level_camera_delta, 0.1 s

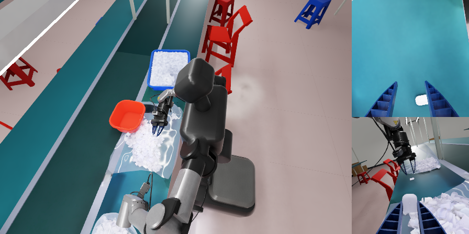R -136 1062 541, -20 0 -98, -95 26 19, 21. L -200 1136 146, 6 97 25, 92 5 -40, 42. Camera 1203, 0 84 54, 100 0 0

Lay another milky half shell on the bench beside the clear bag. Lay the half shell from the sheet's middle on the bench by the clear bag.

R500500500500500500496 L506486550523517502501
